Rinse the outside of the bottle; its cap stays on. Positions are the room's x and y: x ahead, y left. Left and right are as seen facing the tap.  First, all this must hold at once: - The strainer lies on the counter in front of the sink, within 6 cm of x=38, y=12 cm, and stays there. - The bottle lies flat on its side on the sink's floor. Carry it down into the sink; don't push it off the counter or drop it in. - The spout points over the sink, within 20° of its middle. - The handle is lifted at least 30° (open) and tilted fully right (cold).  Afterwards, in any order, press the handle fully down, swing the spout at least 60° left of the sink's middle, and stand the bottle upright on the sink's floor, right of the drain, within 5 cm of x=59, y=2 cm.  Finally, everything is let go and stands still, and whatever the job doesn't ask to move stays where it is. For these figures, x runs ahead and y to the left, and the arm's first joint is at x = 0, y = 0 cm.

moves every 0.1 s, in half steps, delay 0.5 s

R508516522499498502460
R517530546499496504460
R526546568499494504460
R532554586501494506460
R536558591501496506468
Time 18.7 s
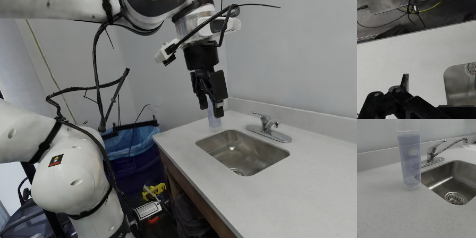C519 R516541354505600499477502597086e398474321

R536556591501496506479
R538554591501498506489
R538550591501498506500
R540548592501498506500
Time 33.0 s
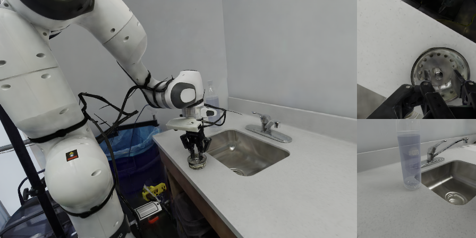C519 R504597408494600496419498558034e437465342

R540488582547478486500
R546494584547478486500
R551496588545478484500
R554498590545480484500
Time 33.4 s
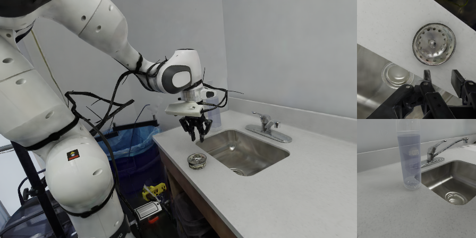C519 R508582414500599514414493551034e430465335

R557498593543480483500
R562496599545480482500
R567496600543480480500
R571496604543478480500
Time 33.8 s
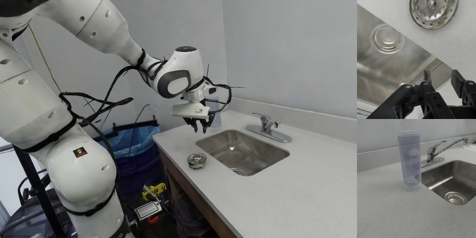C519 R514579426505591542408488538034e433465333

R573496605542478479500
R571494608543478480500
R571492608543478480500
R557496583532484485500
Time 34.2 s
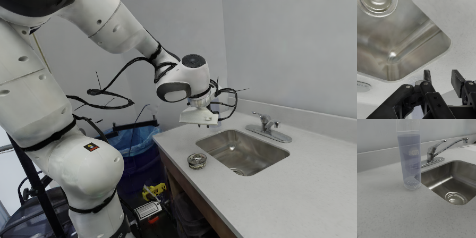C519 R518578437506578562405486527034e440465337

R555496576528484486500
R550496569527484488500
R547492567527486488500
R540496553521488489500
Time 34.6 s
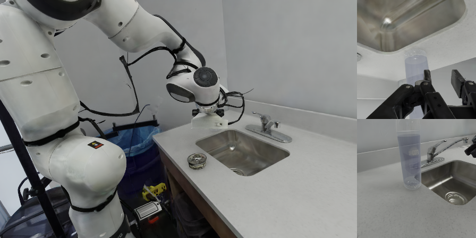C519 R526576449506562578402490515034e447466345

R536500548519490492500
R530500543516490492500
R529500540515492494500
R527500536513492493500
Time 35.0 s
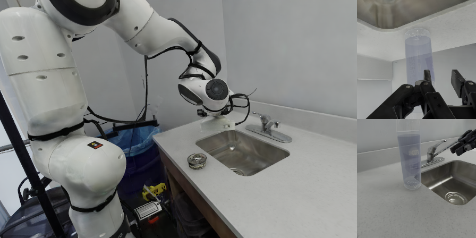C519 R531575458503548587400494507034e453469353

R525500532512492494500
R524500531512492494500
R524500531512494494500
R521500529511494496500
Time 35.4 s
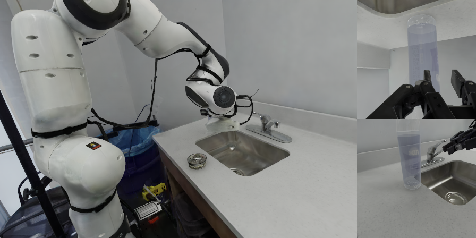C519 R534575462502542591400497504034e456470357

R517502523507496498500
R514502518504496498500
R513502515
R512500514
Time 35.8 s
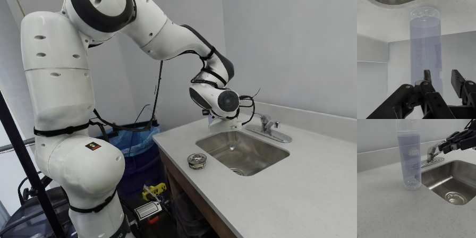C519 R536574465501537593400499501034e459472360

R510502513
R509504512
R505506509
R501504506
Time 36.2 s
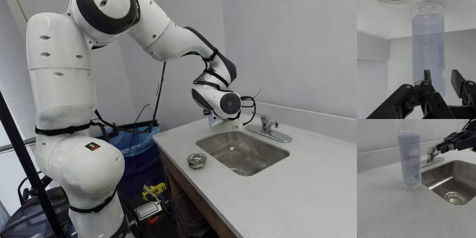C519 R537574466500536593400499501034e460473361

hold
hold
R497496500
R496496499
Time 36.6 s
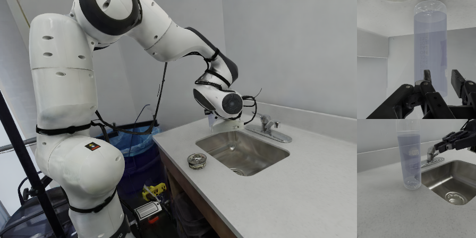C519 R538574468500534594400500500034e461473362

R497498498
R497498498
R498498496
R497498498
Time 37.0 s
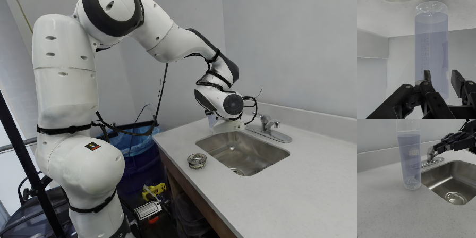C519 R538575468499534594400500499034e461474363

R497498498
R497498498
R499504512500500500540
R499508527500500500540
R501514541500500500540
R505522552500500500540
R510532566498500499531
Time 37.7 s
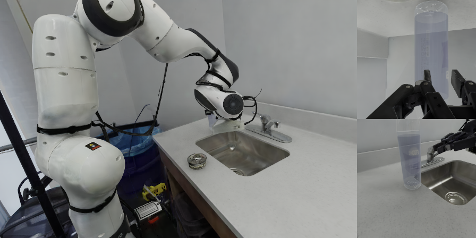C519 R538575468499535594400500499034e461474363

R514540574498500499521
R513546581497502498512
R513546581
R515544575
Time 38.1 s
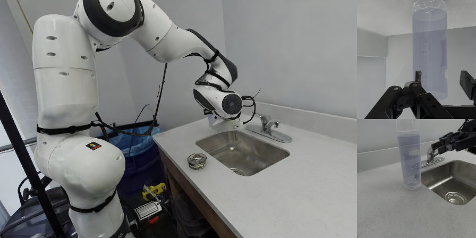C519 R537574471499533594400500499066e462475365

R515536555
R516530545
R515528539
R515526537
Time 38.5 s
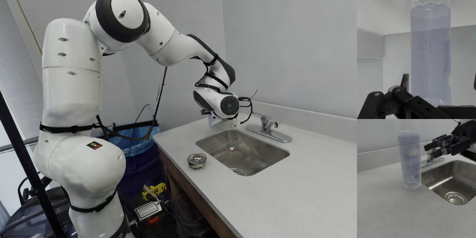C519 R536578482498533595400500498087e463478371

R513524535
R510524533
R511524531
R509524530
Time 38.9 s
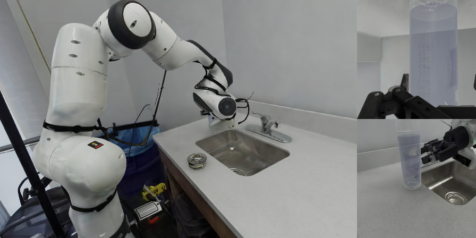C519 R537580488498533594400500498087e465482376

R511524529
R509522525
R509520517
R510518513
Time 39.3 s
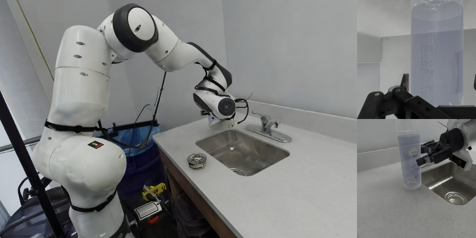C519 R537581491498533594400501498087e466483378

R510516510
R508516509
R508516509
R507514508
